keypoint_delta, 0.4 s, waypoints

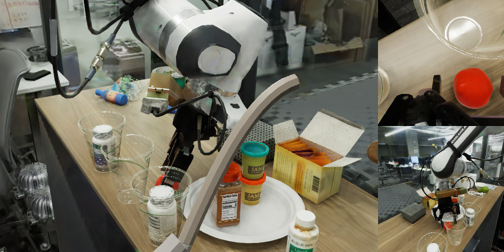R -45 435 699, -42 91 -1, 0 1 100, 63. Camera 472, 0 42 91, 100 0 0

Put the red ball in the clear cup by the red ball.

R502502502503502507502500498
